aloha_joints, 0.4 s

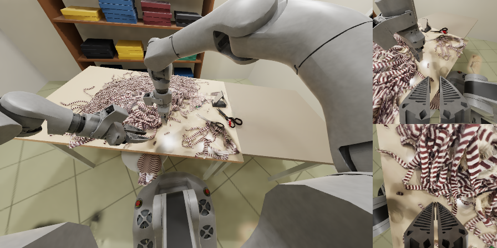R joints 54 4 -127 -68 91 -59 25, 500 26 39, 1 -1 -100, 96 -27 1, 7. L joints 72 66 -20 -146 -42 60 -43, 359 123 125, 26 -59 -77, -91 -40 0, 30. Base. Head -10 51. Camera 47 13 592, 61 -16 -77, -15 -98 9
[1.263, 1.157, -0.349, -2.554, -0.726, 1.044, -0.745, 0.25, 0.937, 0.066, -2.212, -1.190, 1.585, -1.038, 0.434, 0.06, 0.000, 0.000, 0.000, -0.180, 0.897]

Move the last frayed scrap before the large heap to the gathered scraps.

[1.263, 1.157, -0.349, -2.554, -0.726, 1.044, -0.745, 0.25, 0.938, 0.061, -2.213, -1.183, 1.587, -1.031, 0.453, 0.03, 0.000, 0.000, 0.001, -0.180, 0.897]
